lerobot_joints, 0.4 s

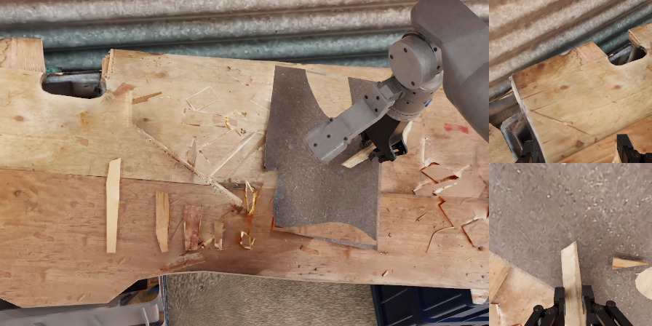R joints 100 33 -130 -61 21 -11 66, 514 -285 33, -2 -1 -100, 86 50 -3, 15. L joints 2 53 -30 -104 -24 58 -55, 467 411 197, 74 -36 -57, -43 -90 1, 72. Camera 150 -2 845, 38 -10 -92, -4 -99 10
{"right_j1.pos": 100.3, "right_j2.pos": 33.3, "right_j3.pos": -129.6, "right_j4.pos": -60.5, "right_j5.pos": 20.9, "right_j6.pos": -10.5, "right_j7.pos": 66.2, "right_grip.pos": 21, "left_j1.pos": 2.0, "left_j2.pos": 53.2, "left_j3.pos": -30.5, "left_j4.pos": -104.0, "left_j5.pos": -23.8, "left_j6.pos": 57.6, "left_j7.pos": -55.3, "left_grip.pos": 100}

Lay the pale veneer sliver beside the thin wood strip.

{"right_j1.pos": 101.6, "right_j2.pos": 32.7, "right_j3.pos": -129.4, "right_j4.pos": -63.7, "right_j5.pos": 19.7, "right_j6.pos": -11.3, "right_j7.pos": 66.1, "right_grip.pos": 16, "left_j1.pos": 2.0, "left_j2.pos": 53.2, "left_j3.pos": -30.5, "left_j4.pos": -104.0, "left_j5.pos": -23.8, "left_j6.pos": 57.6, "left_j7.pos": -55.3, "left_grip.pos": 100}
